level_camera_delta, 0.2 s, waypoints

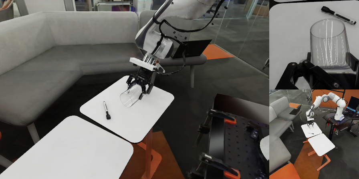R 17 537 648, -42 74 -53, -78 0 62, 79. Camera 569, 3 61 79, 100 -4 0

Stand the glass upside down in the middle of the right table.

R500499500501500499459
